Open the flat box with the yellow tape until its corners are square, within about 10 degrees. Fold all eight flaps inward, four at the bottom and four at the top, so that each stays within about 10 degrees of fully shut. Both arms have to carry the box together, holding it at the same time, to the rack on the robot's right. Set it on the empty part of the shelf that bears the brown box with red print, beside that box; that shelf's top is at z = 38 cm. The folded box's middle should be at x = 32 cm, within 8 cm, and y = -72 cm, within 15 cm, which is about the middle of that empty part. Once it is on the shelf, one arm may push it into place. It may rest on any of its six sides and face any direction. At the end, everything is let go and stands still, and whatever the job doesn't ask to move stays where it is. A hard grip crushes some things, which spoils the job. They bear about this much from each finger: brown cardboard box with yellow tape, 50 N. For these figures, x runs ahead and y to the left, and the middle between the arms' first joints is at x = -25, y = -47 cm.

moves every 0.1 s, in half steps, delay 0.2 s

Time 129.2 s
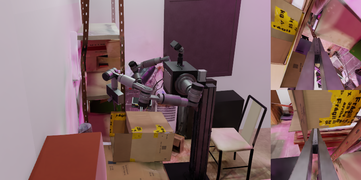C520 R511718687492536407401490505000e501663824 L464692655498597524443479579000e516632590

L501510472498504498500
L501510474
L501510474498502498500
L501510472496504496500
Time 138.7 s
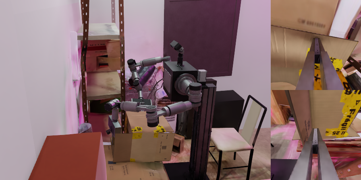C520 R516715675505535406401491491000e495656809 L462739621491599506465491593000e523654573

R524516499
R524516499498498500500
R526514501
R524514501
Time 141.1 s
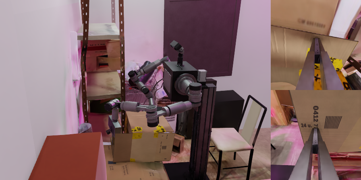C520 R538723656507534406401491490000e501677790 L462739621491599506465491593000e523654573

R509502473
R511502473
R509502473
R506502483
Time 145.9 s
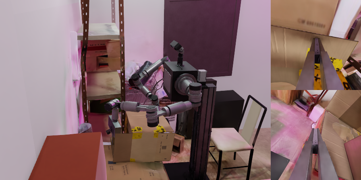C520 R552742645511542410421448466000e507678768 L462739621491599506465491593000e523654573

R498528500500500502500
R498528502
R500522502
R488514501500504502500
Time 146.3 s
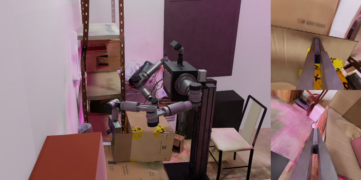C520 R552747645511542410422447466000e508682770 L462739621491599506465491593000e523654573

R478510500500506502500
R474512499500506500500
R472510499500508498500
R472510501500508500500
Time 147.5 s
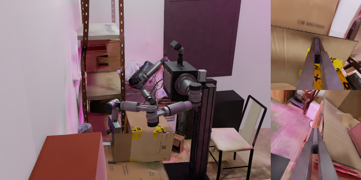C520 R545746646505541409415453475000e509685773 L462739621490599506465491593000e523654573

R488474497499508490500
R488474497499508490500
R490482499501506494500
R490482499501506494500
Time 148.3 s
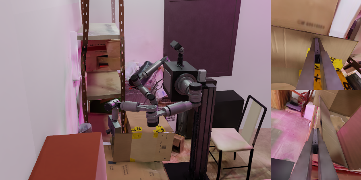C520 R541736645501541409408465483000e506680773 L462739621490599506465491593000e523654573

R480484496499512490500
R478482496499512488500
R486490499499508492500
R486490499499508494500
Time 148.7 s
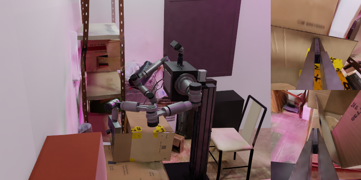C520 R537733644497541409405471490000e505679774 L462739621490599506465491593000e523654573

R480486498499510492500
R478482496499512490500
R488488497501508492500
R484494496499510492500
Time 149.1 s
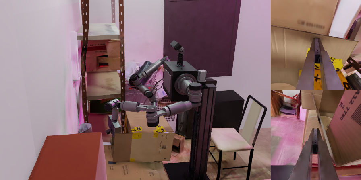C520 R533730643493540409403477498000e506680775 L462739621490599506465491593000e523654573

R476494495497514490500
R474494495497514490500
R482498496499508494500
R482496496499510494500
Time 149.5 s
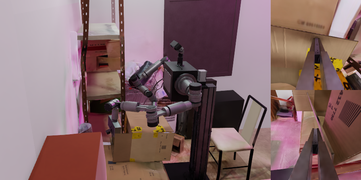C520 R529728642488539409401484506000e507682775 L462739621490599506465491593000e523654573

R476494495499514490500
R472494495497516488500
R484496496499510494500
R501492506498500498500
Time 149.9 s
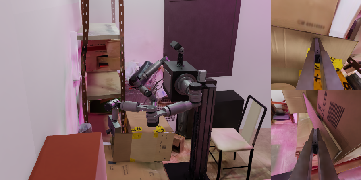C520 R525727641483539410402490515000e507684775 L462739621490599506465491593000e523654573

R508484517498494500500
R508484521498492502500
R510482519498492502500
R510482519498494500500
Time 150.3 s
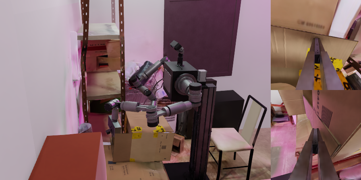C520 R525724644484538409401491513000e507683778 L462739621490599506465491593000e523654573

R508482519498494500500
R508484519498492500500
R508486517498494500500
R508484517498494500500
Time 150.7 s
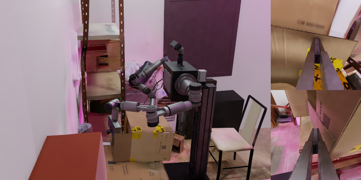C520 R527720648489537408401491508000e504680783 L462739621490599506465491593000e523654573

R510482517498494500500
R508482519498494502500
R508482519498492502500
R508480519498492500500
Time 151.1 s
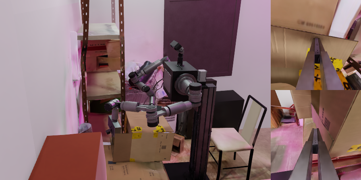C520 R530717652494535407400491503000e501676787 L462739621490599506465491593000e523654573

R508480519498494500500
R510482519498494500500
R508486515
R507482511498496500500
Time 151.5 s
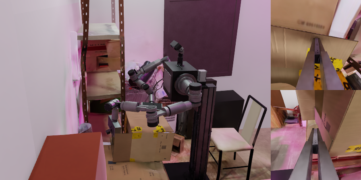C520 R532713656499534406400491499000e499673790 L462739621490599506465491593000e523654573

R509478509498494500500
R507476511500494502500
R507476511500494502500
R509476511498494500500
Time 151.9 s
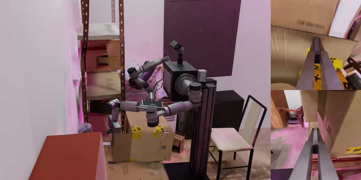C520 R533709658502533406401491495000e498669792 L462739621490599506465491593000e523654573

R509476511498494500500
R509474511
R505484507
R506484503500496500500
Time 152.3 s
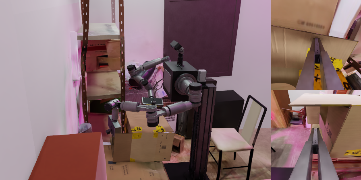C520 R536703660506532405401490490000e496663793 L462739621490599506465491593000e523654573

R506478501
R506472501500496500500
R508472501
R506472501500496500500
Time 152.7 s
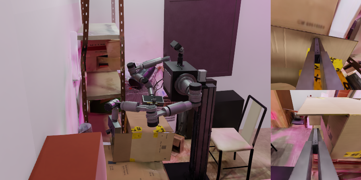C520 R537699661508532406401490489000e495657793 L462739621490599506465491593000e523654573

R508472501
R508472501500496500500
R506482501
R503486490
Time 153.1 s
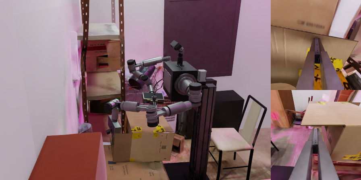C520 R538694661510533406401491486000e494652793 L462739621490599506465491593000e523654573

R504484482498498500500
R506482479
R506482479498496500500
R507482477
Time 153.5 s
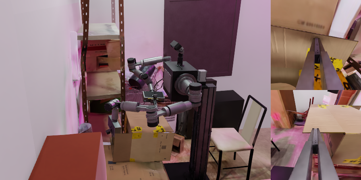C520 R539691658511532406402490485000e494648790 L462739621490599506465491593000e523654573

R506486483500496500500
R504492480
R503498474498498500500
R503500472
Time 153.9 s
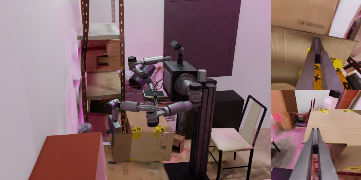C520 R540687653514531406402490483000e494645786 L462739621490599506465491593000e523654573

R503500472498498500500
R503498472
R503498472498498500500
R505498470
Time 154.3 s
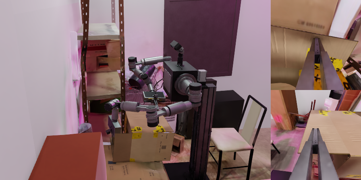C520 R540687647515529406402491482000e495645780 L462739621490599506465491593000e523654573

R503498474498498500500
R505510488
R506524499498502500500
R506528501
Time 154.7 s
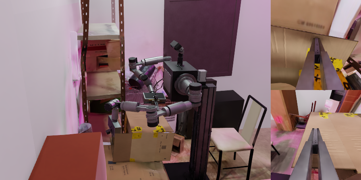C520 R541687643516528405402491481000e496647777 L462739621490599506465491593000e523654573

R506528501
R506528501500502500500
R506528501
R506528501500504500500
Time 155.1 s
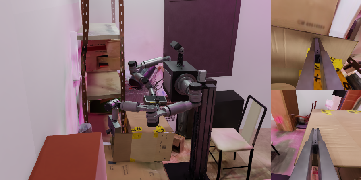C520 R543694643515527405402491482000e497656777 L462739621490599506465491593000e523654573

R506528503
R496524500500504498500
R484520496500508498500
R480520496498510500500
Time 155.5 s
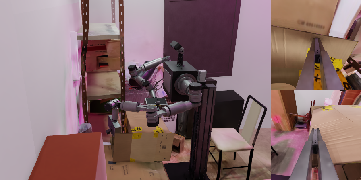C520 R543699643512527405402492485000e498664778 L462739621490599506465491593000e523654573

R480522498498508500500
R480522498500508500500
R480520496500508500500
R480520496500508500500
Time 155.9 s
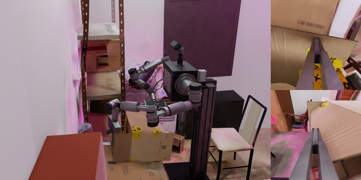C520 R539704642506527404401491491000e500671779 L462739621490599506465491593000e523654573

R482520496500508500500
R482516498498508500500
R480512498498508500500
R480512500500508500500
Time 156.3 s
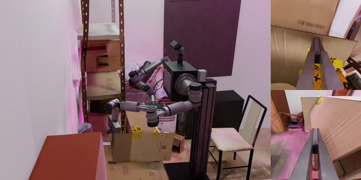C520 R535707641501526403400491496000e502676780 L462739621490599506465491593000e523654573

R482510498500508500500
R484510498500508500500
R486508499500506500500
R488506501
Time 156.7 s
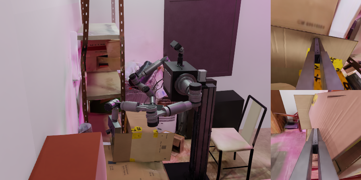C520 R531709641496526403400491502000e504681780 L462739621490599506465491593000e523654573

R490506501500504500500
R490506499500506500500
R490506499
R492506499498504500500
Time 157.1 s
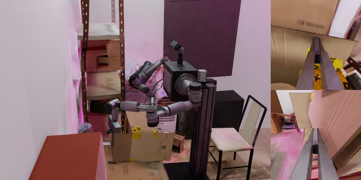C520 R529711641492526404401491506000e506684781 L462739621490599506465491593000e523654573

R492504499
R494504499
R492504499500502500500
R492504501
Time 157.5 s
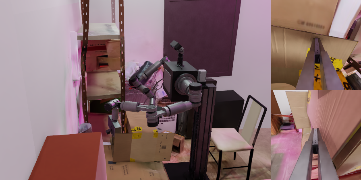C520 R527712641490525404401492508000e507686781 L462739621490599506465491593000e523654573

R494504501500504500500
R494504499
R496504500
R496502500500502500500
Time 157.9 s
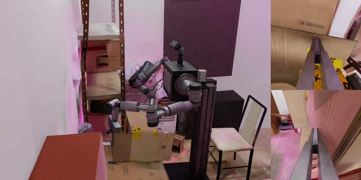C520 R526712641488525404401491510000e508687781 L462739621490599506465491593000e523654573

R494502499
R494502499500502500500
R494504499
R494504499500504500500
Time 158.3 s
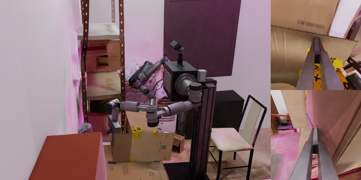C520 R525713641487525404401491511000e508688782 L462739621490599506465491593000e523654573

R494502499
hold
hold
hold
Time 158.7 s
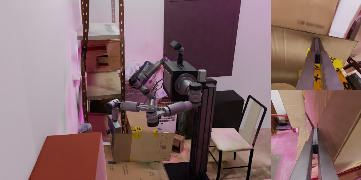C520 R524713641486525404401491513000e509689782 L462739621490599506465491593000e523654574

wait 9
L495496506
L489488513
L484484518
L484482518
L491488511
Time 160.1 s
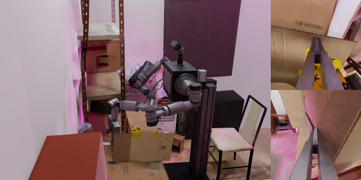C520 R524713641485525404401491513000e509689782 L460737624490599505465492593000e522654576

L491496513
L486500521500502498500
L485500525
L485500525500504498500
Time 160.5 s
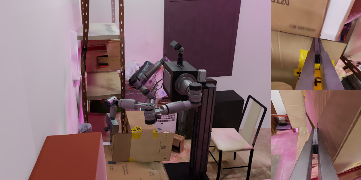C520 R524713641485525404401491513000e509689782 L457736626491599506466492594000e520653580

L483500524500504496500
L488502521
L490502519498502498500
L488500519
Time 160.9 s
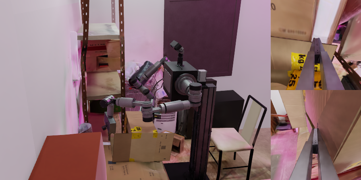C520 R524713641485525404401491513000e509689782 L454736632493600506467492594000e517653589

L490500521500502498500
L490500517
L492500515500502498500
L493500513
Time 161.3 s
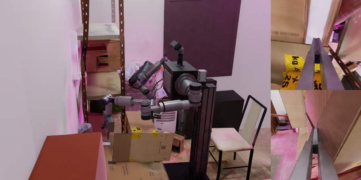C520 R524713641485525404401491513000e509689782 L452736635494600506468493595000e515653594

L493502511500502498500
L493502511
L495500512
L495500510498502498500
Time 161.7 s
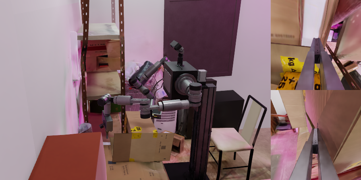C520 R524713641485525404401491513000e509689782 L450736637495600506470493595000e514653600

L497500506
L500504504
L500508500
L500508500500500498500
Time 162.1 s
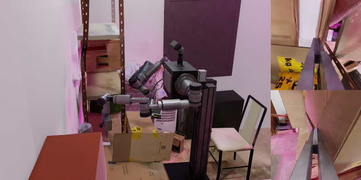C520 R524713641485525404401491513000e509689782 L449737638496600505470494595000e514654603

L500506500
L500506502
L500506500500500498500
L502506500
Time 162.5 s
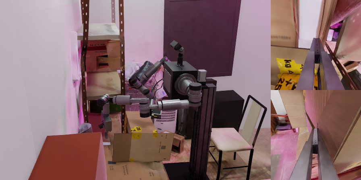C520 R524713641485525404401491513000e509689782 L449738638497600505470494595000e514655605

L502506502
L500506500500500498500
L500506500
L500506502
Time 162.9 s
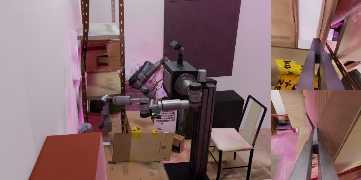C520 R524713641485525404401491513000e509689782 L449739638499600505470495595000e514656606

L500506500500500498500
L500506500
L502506502
hold
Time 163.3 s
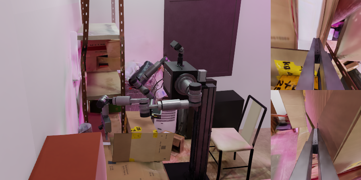C520 R524713641485525404401491513000e509689782 L449740638500600506470495595000e514656608

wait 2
L508502501
L516504502
L518502502
L516502502
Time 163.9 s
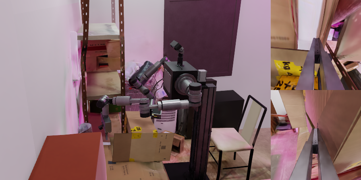C520 R524713641485525404401491513000e509689781 L450740638498600505470494595000e514656606

L514492501500500496500
L512478499
L508482501500500496500
L508482501500500496500
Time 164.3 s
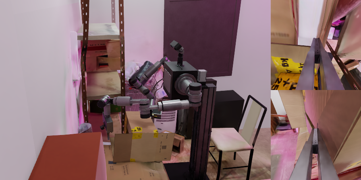C520 R524713640486525404401491512000e509689781 L453738639501600505470495595000e514655603

L512480503503500494500
L516476504503500492500
L516474502501500494500
L514480501500500496500
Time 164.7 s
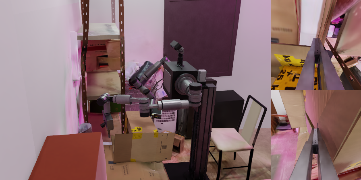C520 R525713640486525404401491512000e509689781 L455733639504600507470495595000e514653603

L516482502501500494500
L522482504501500492500
L524482505501500492500
L526482505501500492500
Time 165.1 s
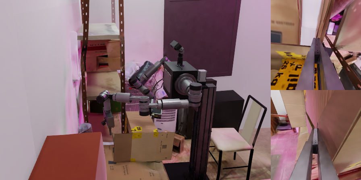C520 R525712640486524404401491512000e509689781 L458729640508599508470495595000e514651602

L526482503501500492500
L524482503501500492500
L520482504501500494500
L522486504501500494500
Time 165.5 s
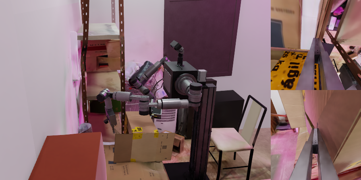C520 R524713641486525404401491512000e509689781 L464726641515599508470497595000e514650602

L524490505501500492500
L524492505501500492500
L522492504503500492500
L520494502503500494500
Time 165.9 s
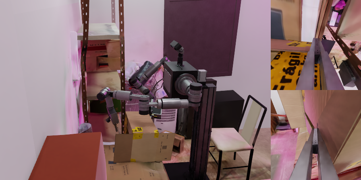C520 R524713641486525404401491512000e509689781 L469724642519598508470498595000e514649601

L518494502501500494500
L516494502
L510498501
L508500501500500496500
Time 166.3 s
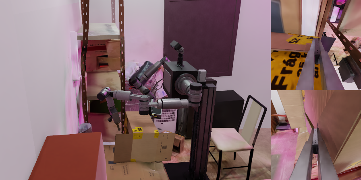C520 R524713641486525404401491512000e509689781 L472723642523597509470498595000e514649600

L510500501501500494500
L512500503501500494500
L512500503
L510500503500500496500
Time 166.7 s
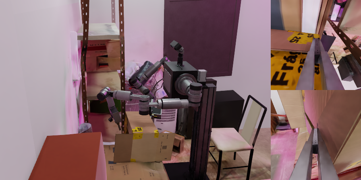C520 R524713641486525404401491512000e509689781 L474722643526596510469499595000e514649600

L508500501
L508500501500500496500
L508500501
L508500503502500498500
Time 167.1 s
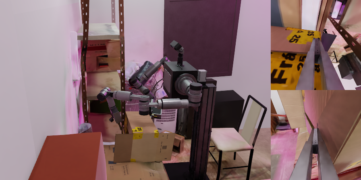C520 R524713641486525404401491512000e509689781 L476722643529595510469499595000e514649601

L506500501502500496500
L506500501
L506500501
L506500501500500498500
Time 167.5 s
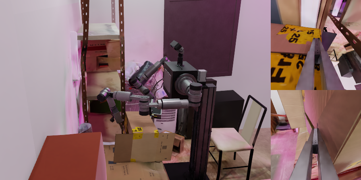C520 R524713641486525404401491512000e509689781 L478722643530595511470499595000e514650601

L506502501
L506502503500500496500
L506500501
L508500501
